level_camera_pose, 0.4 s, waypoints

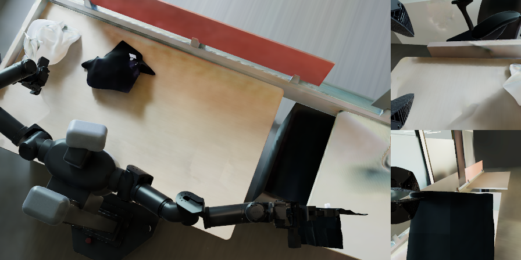R 546 1769 156, 92 38 3, -38 92 9, 9. L -917 2207 843, -67 74 6, 71 66 -25, 92. Camera 2409, 0 96 27, 100 0 0
R637942289592538503462592509009 L271999461433574506571566475092

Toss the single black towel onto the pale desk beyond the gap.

R634942289593538503462592509000
